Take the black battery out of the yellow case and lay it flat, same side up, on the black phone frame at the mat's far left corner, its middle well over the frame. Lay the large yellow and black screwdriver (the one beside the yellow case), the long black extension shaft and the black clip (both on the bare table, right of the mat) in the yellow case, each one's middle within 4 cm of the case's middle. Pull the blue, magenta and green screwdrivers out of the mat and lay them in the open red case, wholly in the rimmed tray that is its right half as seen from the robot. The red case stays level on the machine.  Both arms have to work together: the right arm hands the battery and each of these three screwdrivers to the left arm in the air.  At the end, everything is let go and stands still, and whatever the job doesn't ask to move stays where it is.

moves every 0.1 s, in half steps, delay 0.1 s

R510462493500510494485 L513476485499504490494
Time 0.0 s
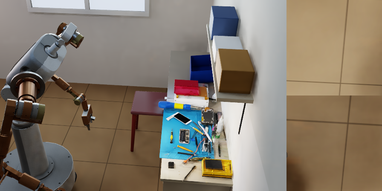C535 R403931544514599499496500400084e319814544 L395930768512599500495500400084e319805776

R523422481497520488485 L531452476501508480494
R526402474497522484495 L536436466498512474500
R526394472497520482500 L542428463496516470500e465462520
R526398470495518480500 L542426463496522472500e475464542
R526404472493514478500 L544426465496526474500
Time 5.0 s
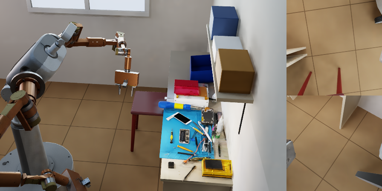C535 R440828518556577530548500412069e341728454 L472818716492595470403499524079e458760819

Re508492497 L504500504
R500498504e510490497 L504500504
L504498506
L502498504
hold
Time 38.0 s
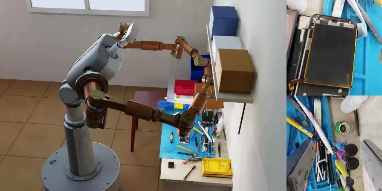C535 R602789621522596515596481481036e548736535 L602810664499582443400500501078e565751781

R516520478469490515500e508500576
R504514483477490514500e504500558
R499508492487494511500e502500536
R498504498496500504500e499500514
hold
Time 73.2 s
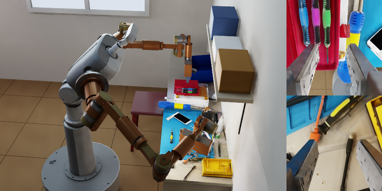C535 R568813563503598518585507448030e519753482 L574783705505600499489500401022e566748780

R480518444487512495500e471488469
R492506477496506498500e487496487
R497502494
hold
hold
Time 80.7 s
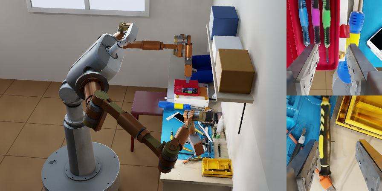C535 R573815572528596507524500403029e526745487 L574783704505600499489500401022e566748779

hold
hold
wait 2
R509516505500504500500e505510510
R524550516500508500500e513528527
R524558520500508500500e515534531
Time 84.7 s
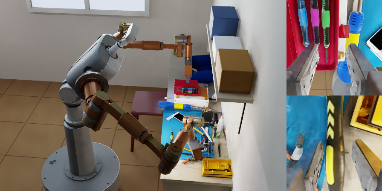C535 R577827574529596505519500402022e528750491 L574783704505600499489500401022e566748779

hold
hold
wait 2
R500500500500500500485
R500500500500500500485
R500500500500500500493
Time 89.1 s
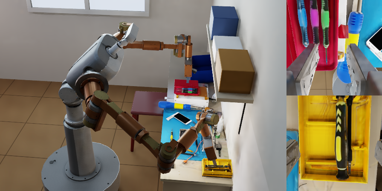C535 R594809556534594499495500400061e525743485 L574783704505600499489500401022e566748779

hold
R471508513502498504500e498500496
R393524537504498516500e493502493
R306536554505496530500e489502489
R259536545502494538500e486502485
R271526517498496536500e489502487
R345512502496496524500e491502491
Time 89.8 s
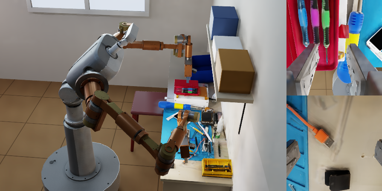C535 R553816566512599502497502400061e523744483 L574783704505600499489500401022e566748779

R439504496497498508500e498500498
R490502499
hold
hold
hold
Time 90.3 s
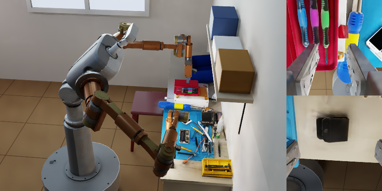C535 R539817565505600499498499400061e522745482 L574783704505600499489500401022e567748779

R504524504500504500500e500512504
R509572507500510500500e499536510
R507584507500510502500e499544512
R500546504e499524506
R500512500
R500500500
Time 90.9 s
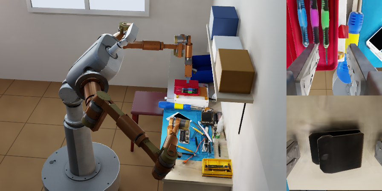C535 R540829565504600499492499400061e521750484 L574783704505600499489500401022e567748779

hold
hold
R500500500500500500462
R500500500500500500462
R500500500500500500481
R500500500500500500492
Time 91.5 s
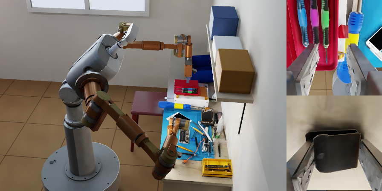C535 R541829566504600499492499400032e521750484 L574783704505600499489500401022e567748779

R500500500500500500492
R500500500500500500492
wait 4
R500486500
R500472500
R510438501500484500490
R518410500500468498490
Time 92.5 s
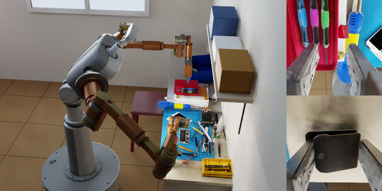C535 R541823566504600499497500400032e522747484 L574783704505600499489500401022e567748779

R514442501500444498490e508450497
R504484500496422498490e506464497
R500498500496416498490
R502498500496416500490
R502500500496418500490
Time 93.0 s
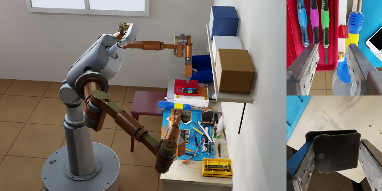C535 R542815565505600500562497422032e523739483 L574783704505600499489500401022e567748779

R500500500496418500490
R500500500496416500490
R500498502496416498490e504474502
R500498500498454498490e504478502
R502498500500490500490
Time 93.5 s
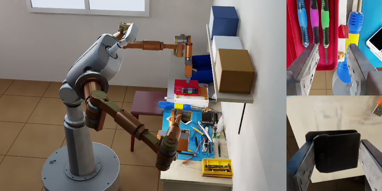C535 R542815565505600500598495479032e524736483 L574783704505600499489500401022e567748779

hold
hold
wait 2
R510500501e502500504
R538498502500498500490e509502509
R571498503498496500490e516502518
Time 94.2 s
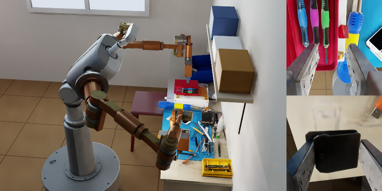C535 R545816565504600500598496480032e525735484 L574783704505600499489500401022e567748779

R597496502498494500490e521502526
R614492498500492500490e523504528
R622490496502490502490e523504532
R622490492502490504490e526502536
R613490488504492504490e526502536
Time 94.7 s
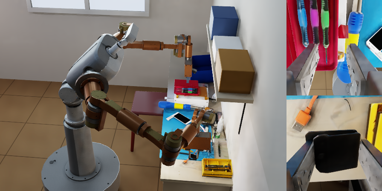C535 R576814564503600501599497489032e530736491 L574783704505600499489500401022e567748779

R597490486504492504490e521502532
R579492488504492504490e519502528
R557494490504496504490e514502523
R534496495e507500513
R512498499e502500504
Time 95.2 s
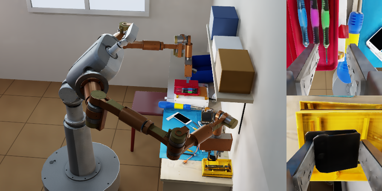C535 R594812561500600504600500494032e535737498 L574783704505600499489500401022e566748779

hold
hold
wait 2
R502516500e500508500
R506548497e498522504
R506556499e498526504
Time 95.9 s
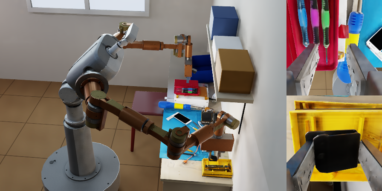C535 R595816561500600505600500494032e535737499 L574783704505600499489500401022e566748779

R502532500e498514502
R500508500
hold
hold
hold
R500500500502498500523 L500500500500500500534
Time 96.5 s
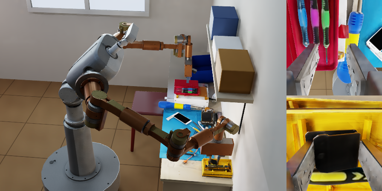C535 R595820561500600505600501494032e535740499 L574783704505600499489500401022e567748779

R500498500502498500523 L500500500500500500534
R494470501500500500509 L490482501500500500515
R488440501 L480466502
R474418503 L472454501
R462408502 L466446499
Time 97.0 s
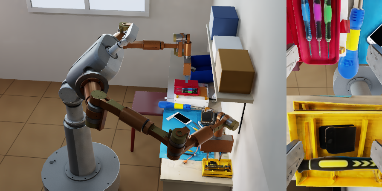C535 R592810562500600505600501495054e535737498 L570778705504600500489501401056e567746778

R478446500 L482468500
R496482500 L496490500
hold
hold
hold
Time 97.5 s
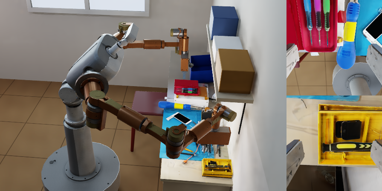C535 R589802562500600505600500495054e534732495 L568773705504600499489500401056e568743777

hold
hold
hold
hold
hold
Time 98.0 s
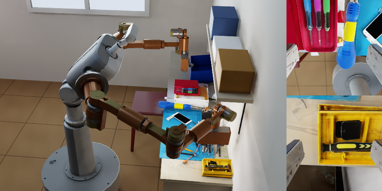C535 R589802562500600505600500495054e534732495 L568773705504600499489500401056e568743777

hold
hold
hold
hold
hold
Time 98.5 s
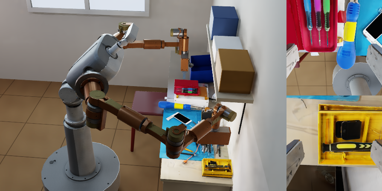C535 R589802562500600505600500495054e534732495 L568773705504600499489500401056e568743777

done
